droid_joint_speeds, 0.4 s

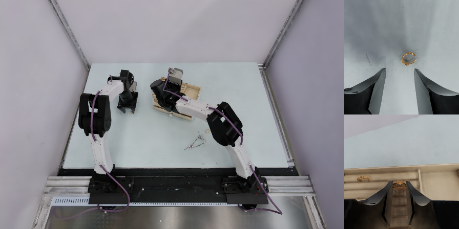R joints 47 127 100 -9 65 36, 471 -4 150, 90 -36 -25, -37 -93 -3, 20. L joints -7 120 88 -48 -2 -1, 395 264 28, 18 1 -98, -10 -99 -3, 44. Camera -181 14 952, 51 1 -86, 0 -100 -1

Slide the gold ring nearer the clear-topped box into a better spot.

[0.00, -0.01, -0.03, 0.04, 0.00, -0.02, 0.89, 0.01, 0.00, 0.00, 0.00, 0.01, 0.00, 0.49]
